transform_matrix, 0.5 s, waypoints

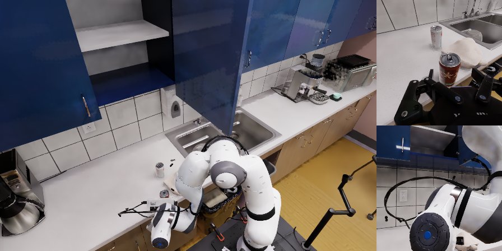R 446 249 96, 77 -46 -44, -51 -86 0, 87. Camera -216 533 1200, 65 -44 -62, -56 -83 0
matrix: 0.379 -0.511 0.772 0.446 -0.227 -0.860 -0.458 0.249 0.897 -0.001 -0.442 0.096; gripper: 0.087

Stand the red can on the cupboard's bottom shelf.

matrix: 0.404 -0.520 0.753 0.483 -0.244 -0.854 -0.459 0.229 0.882 0.002 -0.472 0.065
